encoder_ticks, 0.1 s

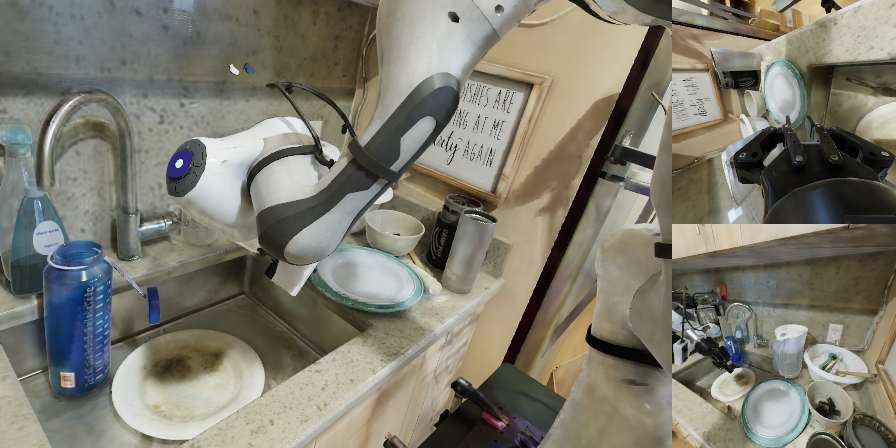R joints 35 13 -10 -129 -50 111 55, 479 29 292, 7 -79 -61, 1 61 -79, 31. Camera 40 518 661, 58 -70 -41, -71 -69 17
2450,2199,1929,576,1475,3308,2674,31

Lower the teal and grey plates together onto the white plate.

2467,2354,1927,630,1428,3279,2736,30
